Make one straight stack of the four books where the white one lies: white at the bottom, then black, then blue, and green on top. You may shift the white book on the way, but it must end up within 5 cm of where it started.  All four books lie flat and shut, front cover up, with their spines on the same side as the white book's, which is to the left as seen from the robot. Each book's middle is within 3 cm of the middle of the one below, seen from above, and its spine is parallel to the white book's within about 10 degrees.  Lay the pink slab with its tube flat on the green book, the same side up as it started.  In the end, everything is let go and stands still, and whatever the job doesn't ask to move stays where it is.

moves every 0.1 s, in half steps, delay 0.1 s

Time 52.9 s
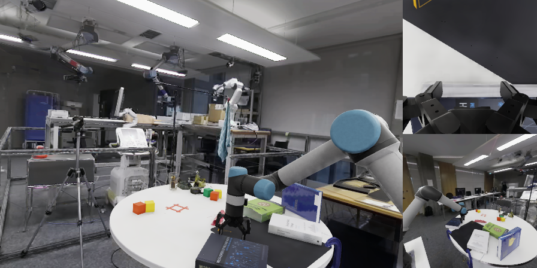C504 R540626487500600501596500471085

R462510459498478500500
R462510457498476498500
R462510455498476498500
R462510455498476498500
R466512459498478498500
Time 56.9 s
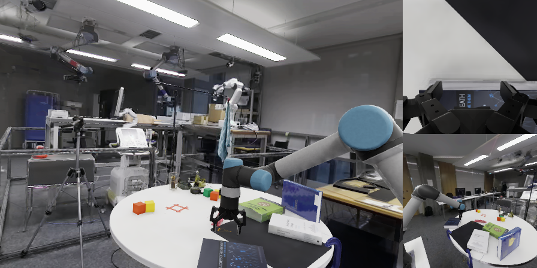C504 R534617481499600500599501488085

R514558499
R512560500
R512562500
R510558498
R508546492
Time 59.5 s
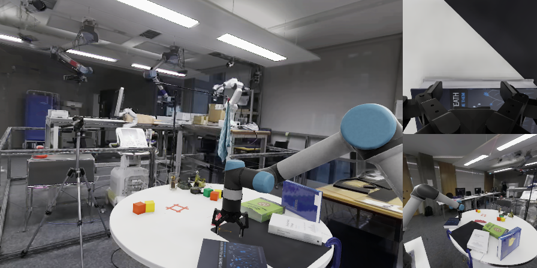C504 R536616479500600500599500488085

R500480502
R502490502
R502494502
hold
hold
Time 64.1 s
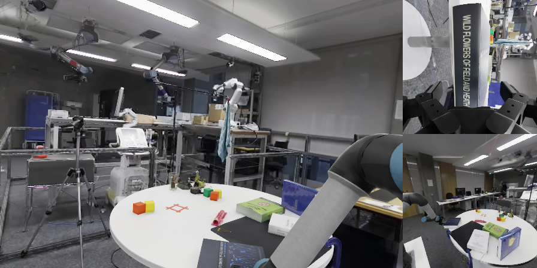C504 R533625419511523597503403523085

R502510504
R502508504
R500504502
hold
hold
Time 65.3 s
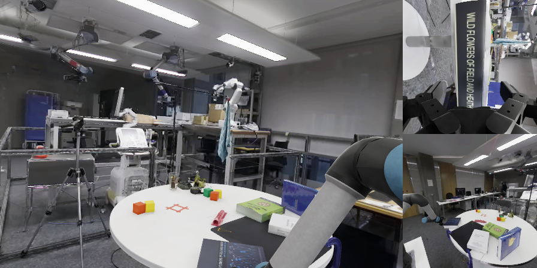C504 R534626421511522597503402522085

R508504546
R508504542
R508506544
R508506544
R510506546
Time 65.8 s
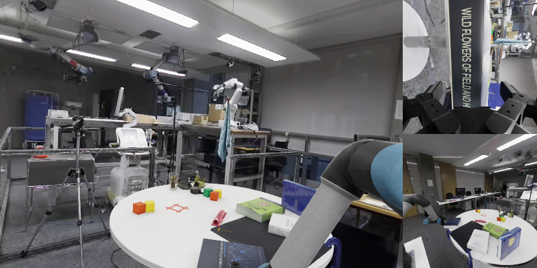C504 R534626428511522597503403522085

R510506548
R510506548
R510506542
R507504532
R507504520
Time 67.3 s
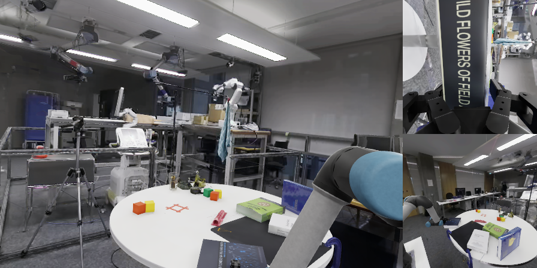C504 R536628436511522597502403522051

R498496500500500502460
R498496500500500502460
R498496500500500502460
R498496500
R498496500
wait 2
R498486502
R498474502
R498462504
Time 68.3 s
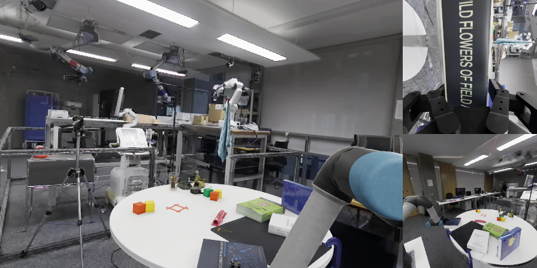C504 R536627436511522597502403522051

R500452506
R500448506
R500446508
R500444508
R500444508
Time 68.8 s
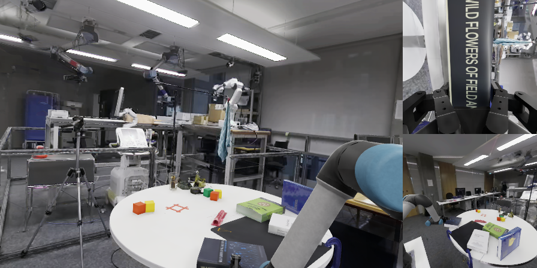C504 R535621437511523597503403523047

R500454506
R500466504
R500478504
R500484502
R500488502
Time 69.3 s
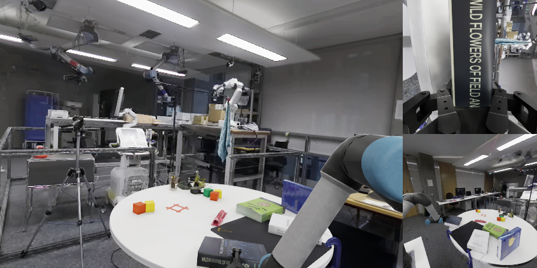C504 R536617437511523597503403523046

R500488502
R500490502
R500492502
R500494502
hold
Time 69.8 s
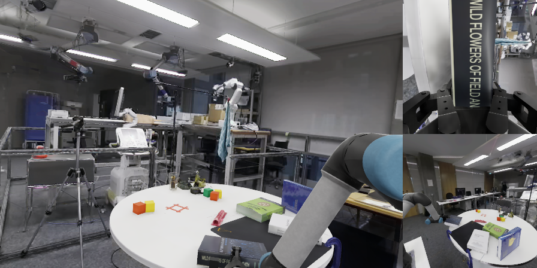C504 R536615438511523597503403522046

hold
hold
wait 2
R508496512
R530482543496504500490
R563462586492510500490
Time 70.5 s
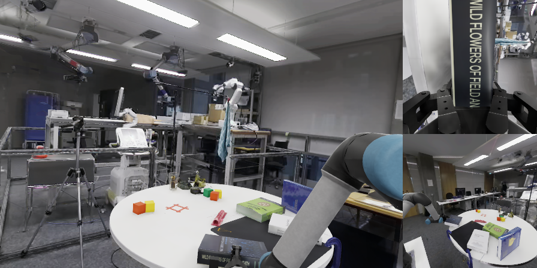C504 R536615438511522597503402522046

R605438630490514500490
R645416664488518502490
R677400683488520502490
R646420644490516502490
R657414636492514502490
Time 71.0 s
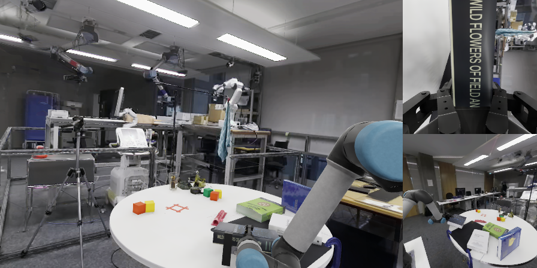C504 R555604460519527594505404527046

R657416620496512502490
R654420606498510502490
R629432583498508502490
R590454554
R553472532
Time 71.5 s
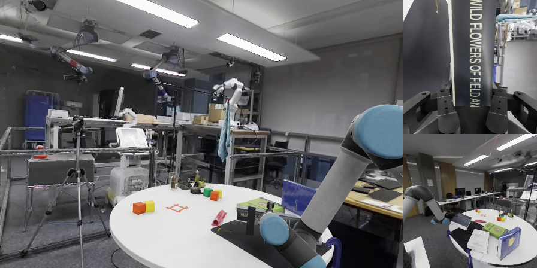C504 R576592476525529593508404528046

R527488515
R510496508
hold
hold
hold
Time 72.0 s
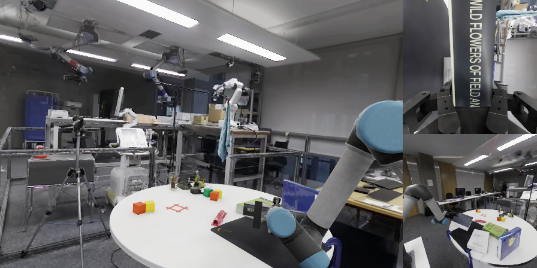C504 R580590478525529592508404528046

hold
R508504512
R536510547496504500490
R578520595494510500490
R626528645490516502490
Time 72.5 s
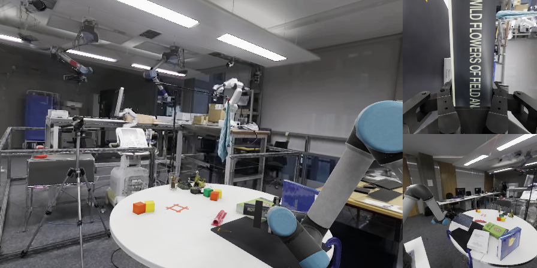C504 R581590480525530592509405529046

R671534679488520502490
R646530648490516502490
R668528651492516500490
R676524643494516500490
R677520631496514498490
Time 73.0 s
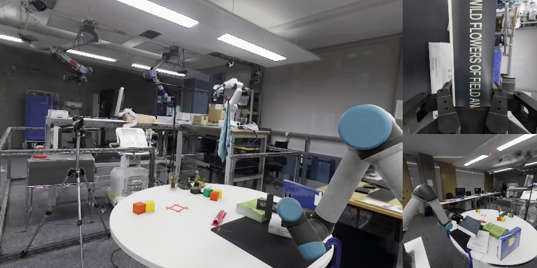C504 R602594502532535588513406532046

R652516606498512498490
R609512572498508498490
R568508541
R535508521
R516508509
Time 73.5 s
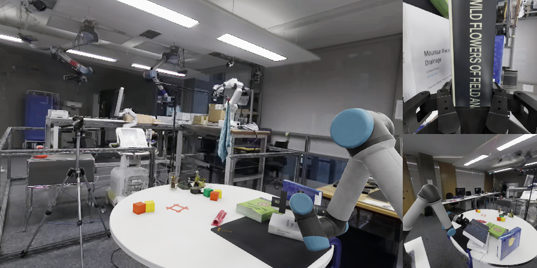C504 R622595517537536586514407533046

R506508504
R502506502
R500506500
R500504500
hold
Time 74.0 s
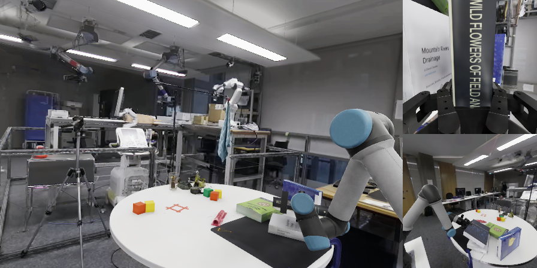C504 R623596518538536585514407533046

hold
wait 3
R498512498
R498524498
R498534498
R498542498
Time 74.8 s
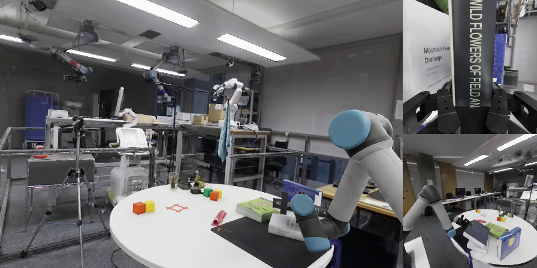C504 R623597518538536585514407533046

R498540498
R498542496
R496542492
R494542490
R494548488
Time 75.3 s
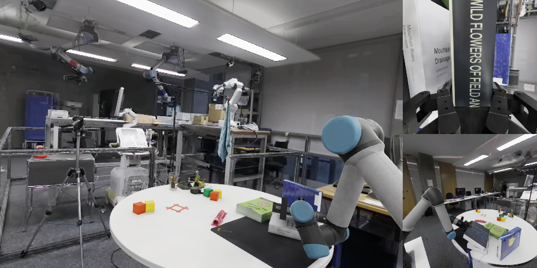C504 R623603517538536586514407532046

R492552488
R492556488
R491558486
R491562486
R493558486496498498538
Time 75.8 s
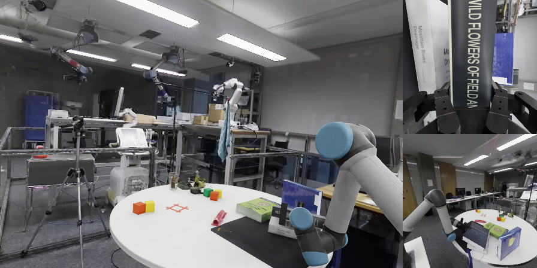C504 R623608516538534586515406530048

R493556486496498498537
R494552488494498498536
R496550488494498498534
R496546488494498498529
R494542488496500498514
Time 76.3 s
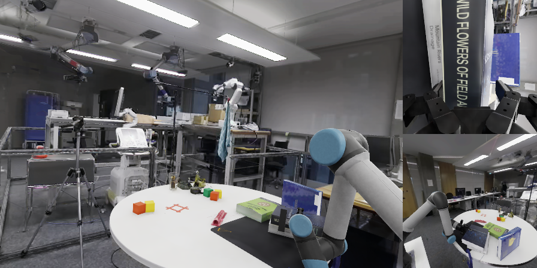C504 R622615515537535586515406531085

R496532490
R496524492
R496518494
R498514496
R493512486
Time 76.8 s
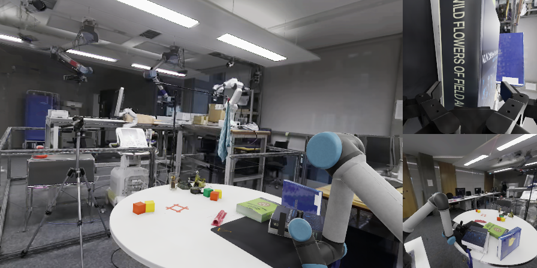C504 R622617514538535586515406531085

R489512476
R485508469
R485506463
R485506463
R487504465
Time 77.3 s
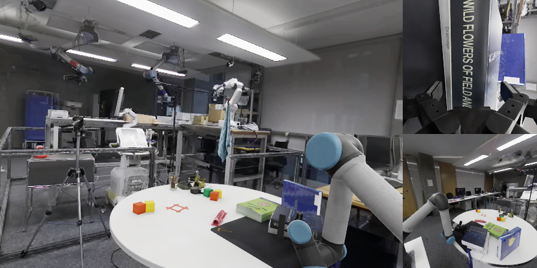C504 R620619510538535586515406532085

R487502468
R489500470
R489498474
R491496476
R491496478
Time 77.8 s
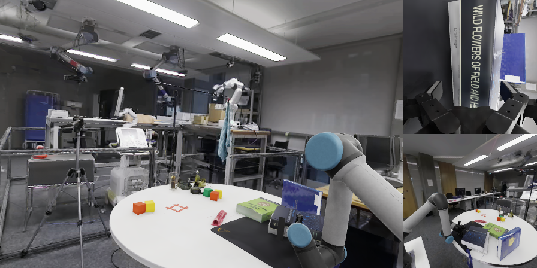C504 R618619506538535585515407532085

R491496480
R493496482
R493496484
R493496486
R495496486
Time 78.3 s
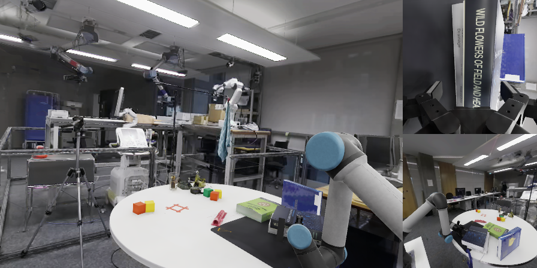C504 R617619503538535585515407532085

R496496488
R496496488
R496496490
R496496490
R496496492
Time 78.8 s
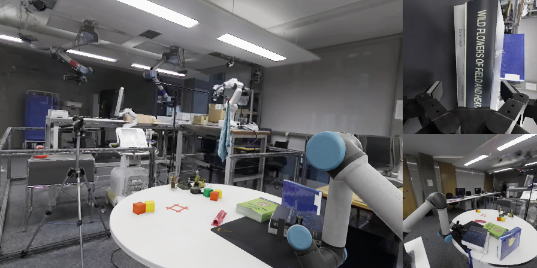C504 R616619501538535585515407532085

R496496492
R498496492
R498496492
R498496492
R498496492
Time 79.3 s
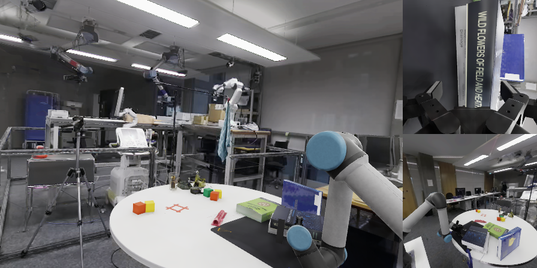C504 R616619500538535585515407532085

R496496492
R498496492
R498496494500498500460
R498496496500498500460
R500496496500498500460
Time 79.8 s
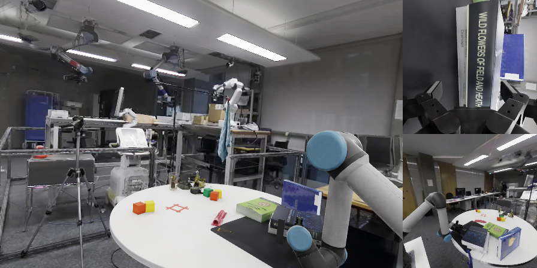C504 R615619499538535586515406532085

hold
R500498498498500500460
R500498500498500500460
R498498500498500500460
R498498500500500500460
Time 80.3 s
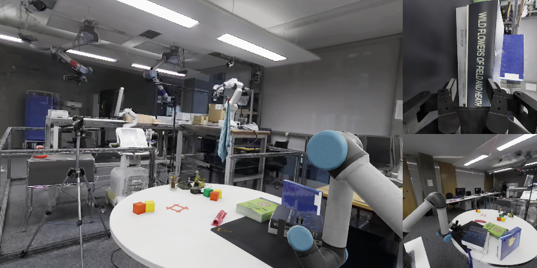C504 R615618499537536586514407533033

R500500500500500500467
R500500500500500500482
R500500500500500500494
R500500500500500500495
hold
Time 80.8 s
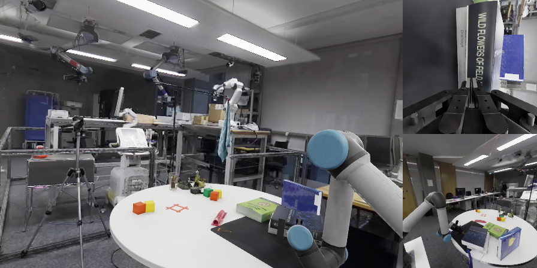C504 R615618499537536586514407533002

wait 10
R502500506
R504502510
R507502516
R509502520
R509502522
R511504522
R511504522
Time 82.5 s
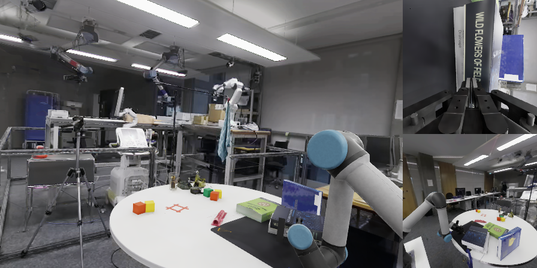C504 R616618501537536586515407533002

R511504522
R511506522
R513506524
R513506524
R513506524
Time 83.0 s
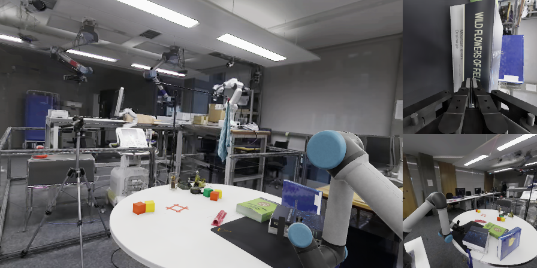C504 R617618504537536586515407533002

R513506524
R513506524
R513506524
R513506524
R511506518
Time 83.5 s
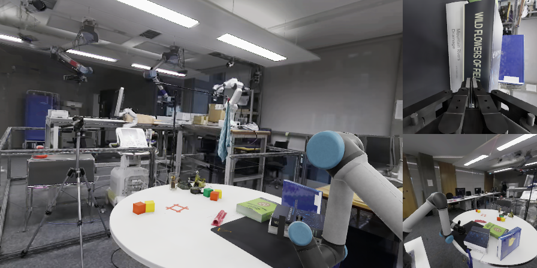C504 R618618507537536586515407532002

R509506514
R506506508
R506506506
R500506494
R495506482
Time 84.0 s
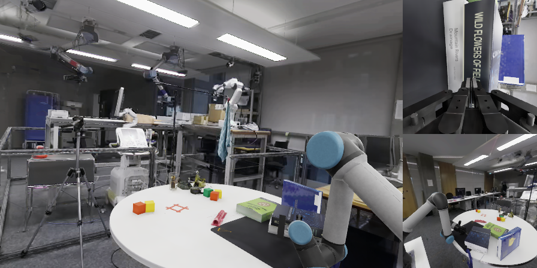C504 R619618509537536586515407532002

R491506472
R491506474
R493492478500500498540
R495480484500500498540
R495468486500500500540
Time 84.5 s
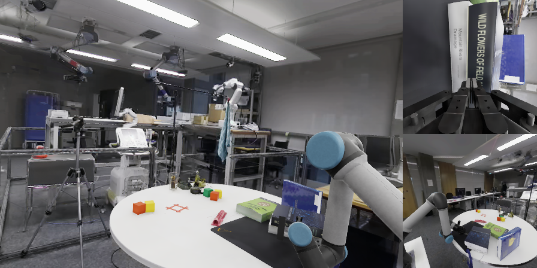C504 R618618505537536586514407533002

R496458488500500500540
R496454490500500500540
R498452490500500500540
R498450490500500500533
R498454490500500500533
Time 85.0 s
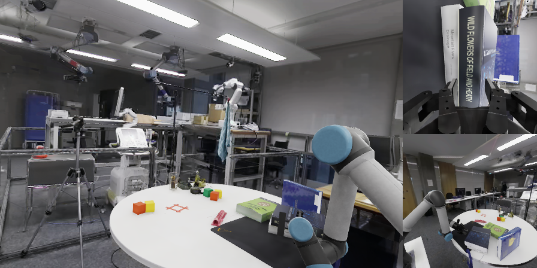C504 R617612504537536586514407533047

R498466492500500500522
R498478496500502500508
R500488498
R500494498
R500496498
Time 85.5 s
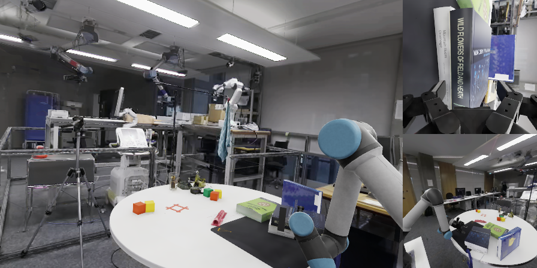C504 R617608503537536586515407533075

hold
hold
hold
hold
hold
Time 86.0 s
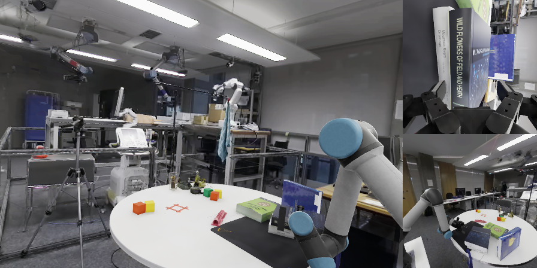C504 R617607503538536585515407532075

hold
R500494506
R501476520496500502500
R504448540492504506500
R508418560488506510500
R517392569485510515500
R527374571483512517500
R535370563483512517500
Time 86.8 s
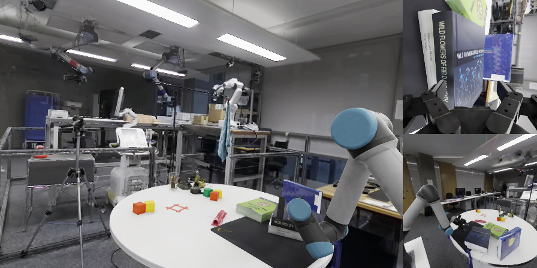C504 R618597510538542582520409537075

R538378549485512517500
R535402535489510514500
R525434521492508510500
R517460513496504506500
R508478508
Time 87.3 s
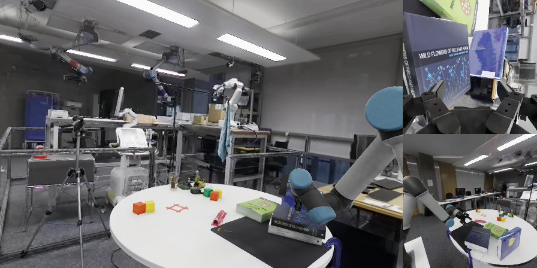C504 R622582515539550577528413542075

R504490506
R502494504
R502498504
R502498504
hold
